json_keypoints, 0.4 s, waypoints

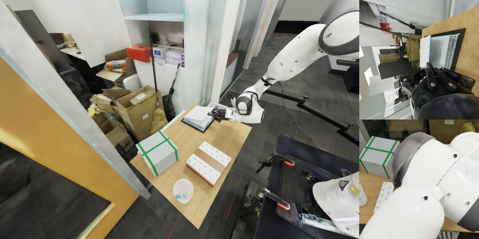R 629 -259 127, 90 -7 -44, -44 2 -90, 2. Camera 389 406 753, 44 -56 -70, -81 -58 -5
{"arm": {"points": [521.6, -250.1, 179.8, 634.0, -259.0, 137.2, 624.1, -258.5, 117.0]}}

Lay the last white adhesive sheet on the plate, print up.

{"arm": {"points": [522.6, -248.5, 177.2, 635.2, -258.0, 135.5, 626.6, -257.5, 117.2]}}
